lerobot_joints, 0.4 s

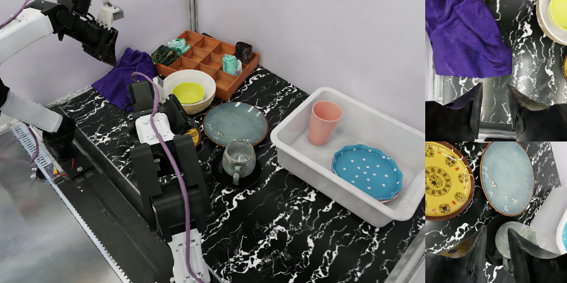R joints 65 98 69 -15 34 -20, 276 37 151, 76 30 -58, 64 -46 62, 27. L joints 23 61 59 -48 11 13, 257 387 201, 66 7 -75, 10 -99 0, 30. Camera -109 -472 823, 45 48 -76, 73 -68 0
{"right_j1.pos": 65.2, "right_j2.pos": 98.4, "right_j3.pos": 69.1, "right_j4.pos": -15.0, "right_j5.pos": 34.2, "right_j6.pos": -19.6, "right_grip.pos": 32, "left_j1.pos": 22.8, "left_j2.pos": 61.2, "left_j3.pos": 58.9, "left_j4.pos": -47.8, "left_j5.pos": 10.8, "left_j6.pos": 12.7, "left_grip.pos": 36}

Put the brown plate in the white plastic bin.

{"right_j1.pos": 74.4, "right_j2.pos": 106.7, "right_j3.pos": 72.1, "right_j4.pos": -10.6, "right_j5.pos": 38.0, "right_j6.pos": -16.4, "right_grip.pos": 31, "left_j1.pos": 22.8, "left_j2.pos": 61.2, "left_j3.pos": 58.9, "left_j4.pos": -47.8, "left_j5.pos": 10.8, "left_j6.pos": 12.7, "left_grip.pos": 35}
